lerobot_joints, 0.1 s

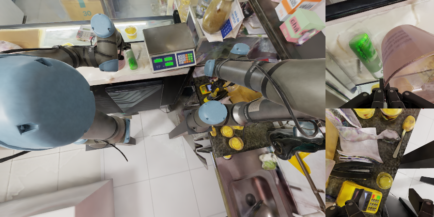R joints -99 -81 -148 -54 86 -214, 203 -492 11, -25 -3 -97, -42 90 8, 81. L joints -97 -87 -134 341 91 -176, 477 119 151, 49 -3 -87, 17 98 6, 4. Camera -116 4 751, 29 -12 -95, -15 -99 8
{"right_j1.pos": -99.2, "right_j2.pos": -80.8, "right_j3.pos": -147.8, "right_j4.pos": -53.7, "right_j5.pos": 85.9, "right_j6.pos": -214.4, "right_grip.pos": 93, "left_j1.pos": -97.0, "left_j2.pos": -87.3, "left_j3.pos": -133.7, "left_j4.pos": 341.5, "left_j5.pos": 90.9, "left_j6.pos": -175.8, "left_grip.pos": 4}

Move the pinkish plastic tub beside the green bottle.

{"right_j1.pos": -99.2, "right_j2.pos": -80.8, "right_j3.pos": -147.8, "right_j4.pos": -53.7, "right_j5.pos": 85.9, "right_j6.pos": -214.4, "right_grip.pos": 93, "left_j1.pos": -97.0, "left_j2.pos": -87.7, "left_j3.pos": -134.1, "left_j4.pos": 342.2, "left_j5.pos": 90.9, "left_j6.pos": -175.9, "left_grip.pos": 0}
